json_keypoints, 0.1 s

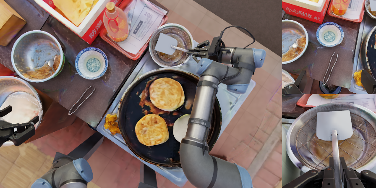R 844 -181 73, -1 78 -63, 100 -3 -5, 12. L 375 309 427, 47 -2 -88, 0 -100 2, 88. Camera 557 -31 953, -1 2 -100, 33 -94 -2
{"right": {"points": [845.0, -274.9, 148.0, 828.4, -180.9, 73.6, 860.2, -182.0, 72.0]}, "left": {"points": [318.3, 310.6, 532.1, 375.0, 254.7, 427.5, 375.5, 362.3, 425.6]}}

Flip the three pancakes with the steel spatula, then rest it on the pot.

{"right": {"points": [845.8, -276.0, 150.3, 820.8, -182.1, 76.3, 866.9, -183.3, 73.5]}}
